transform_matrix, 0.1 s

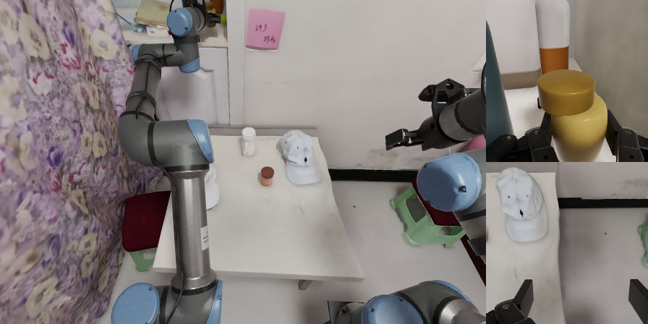R 374 -366 419, 47 -1 -88, 1 -100 2, 87. L 1011 227 498, 95 -18 -27, -18 -98 0, 49. Camera -95 45 896, 64 3 -77, 5 -100 0
right matrix: 0.885 0.009 0.466 0.374 0.017 -1.000 -0.012 -0.366 0.465 0.019 -0.885 0.419; gripper: 0.087
left matrix: 0.266 -0.182 0.947 1.011 -0.049 -0.983 -0.175 0.227 0.963 0.001 -0.270 0.498; gripper: 0.049

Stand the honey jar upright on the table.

left matrix: 0.262 -0.182 0.948 0.966 -0.050 -0.983 -0.175 0.237 0.964 -0.001 -0.266 0.529; gripper: 0.009
